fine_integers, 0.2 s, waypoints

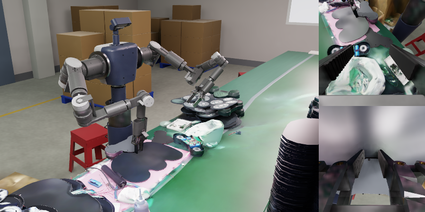R 374 -270 47, -11 2 -99, -7 -100 -1, 31. L 479 137 222, -38 -59 -71, -84 54 0, 73. Camera 1333 -1481 873, -53 78 -34, 83 56 0
37436,-26951,4737,-31218,1144,1710,3084,47859,13735,22161,11604,-21133,4775,7294

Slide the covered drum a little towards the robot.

36999,-26958,4711,-31228,1210,1652,3006,47859,13735,22161,11587,-21164,4773,7476
